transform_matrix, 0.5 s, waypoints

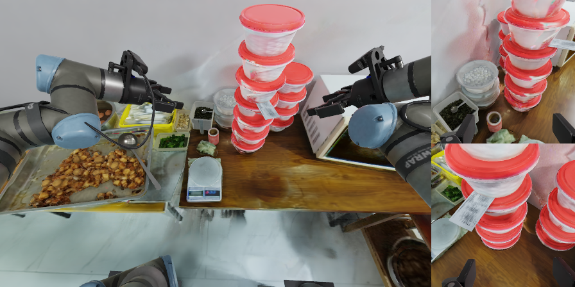R 518 -293 396, 49 47 -73, 69 -72 0, 88. L 541 150 401, 48 -68 -56, -81 -58 1, 88. Camera 80 -4 767, 60 4 -80, 4 -100 -2
right matrix: 0.530 0.689 0.494 0.518 0.506 -0.725 0.467 -0.293 0.680 0.003 -0.733 0.396; gripper: 0.088
left matrix: 0.327 -0.815 0.479 0.541 -0.451 -0.580 -0.678 0.150 0.830 0.005 -0.557 0.401; gripper: 0.088

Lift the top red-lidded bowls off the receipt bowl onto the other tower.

right matrix: 0.428 0.784 0.449 0.546 0.545 -0.620 0.564 -0.278 0.721 0.003 -0.693 0.393
left matrix: 0.210 -0.902 0.376 0.571 -0.431 -0.431 -0.793 0.109 0.878 0.004 -0.479 0.397
